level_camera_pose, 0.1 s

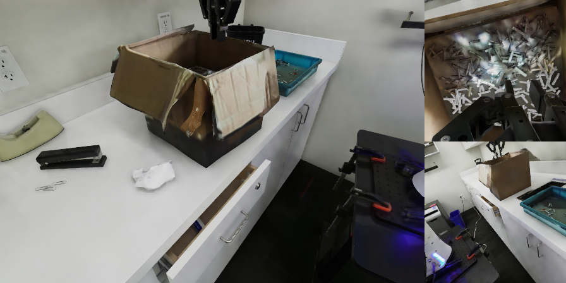R 13 150 597, 0 100 0, 58 0 -81, 26. Camera 439, -1 64 76, 100 1 0
R503538399500600500558500419026

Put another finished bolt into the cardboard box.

R512533409500600500550500413026
